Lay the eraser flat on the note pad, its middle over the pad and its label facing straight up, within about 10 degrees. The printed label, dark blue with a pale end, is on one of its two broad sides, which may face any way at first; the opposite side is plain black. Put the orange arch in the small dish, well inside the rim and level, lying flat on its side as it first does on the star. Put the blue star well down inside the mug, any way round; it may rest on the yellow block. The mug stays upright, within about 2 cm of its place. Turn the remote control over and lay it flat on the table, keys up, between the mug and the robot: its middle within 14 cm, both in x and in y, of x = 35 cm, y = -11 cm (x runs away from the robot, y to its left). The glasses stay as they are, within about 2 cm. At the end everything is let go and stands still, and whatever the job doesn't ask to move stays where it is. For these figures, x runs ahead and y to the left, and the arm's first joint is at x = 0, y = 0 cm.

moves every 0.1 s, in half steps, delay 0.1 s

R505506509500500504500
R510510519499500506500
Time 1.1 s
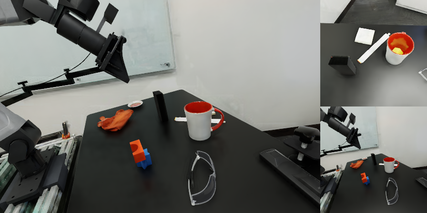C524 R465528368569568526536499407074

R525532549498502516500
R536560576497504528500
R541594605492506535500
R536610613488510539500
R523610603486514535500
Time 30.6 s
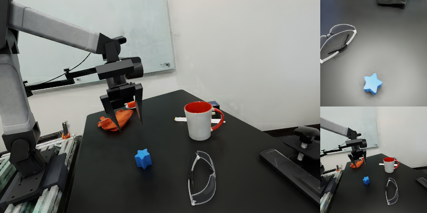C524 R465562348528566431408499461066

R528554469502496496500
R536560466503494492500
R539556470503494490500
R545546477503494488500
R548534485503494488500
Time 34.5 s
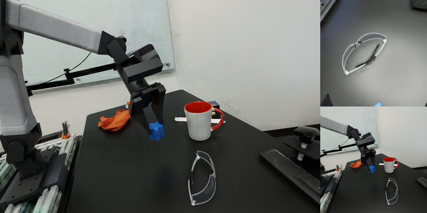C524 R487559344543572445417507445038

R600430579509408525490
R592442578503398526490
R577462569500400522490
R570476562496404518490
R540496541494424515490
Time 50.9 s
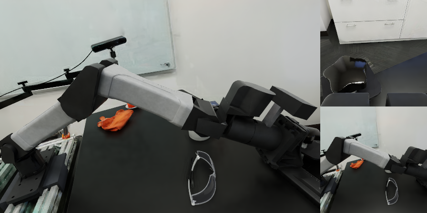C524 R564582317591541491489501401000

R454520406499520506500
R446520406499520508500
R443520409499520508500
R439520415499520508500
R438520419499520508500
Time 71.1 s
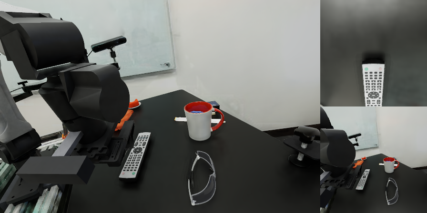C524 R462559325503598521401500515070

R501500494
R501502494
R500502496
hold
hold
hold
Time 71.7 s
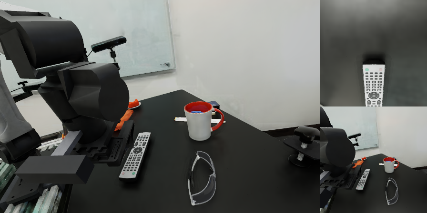C524 R462559324504598521401500515070

hold
hold
hold
hold
hold
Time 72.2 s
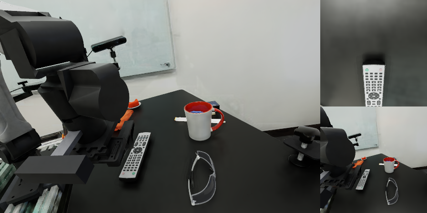C524 R462559324504598520401500515070

hold
hold
hold
hold
hold
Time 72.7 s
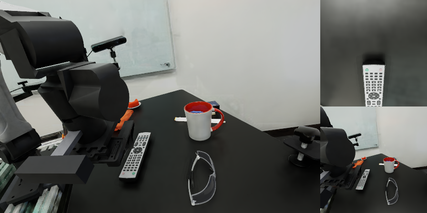C524 R462559324504598520401500515070

done
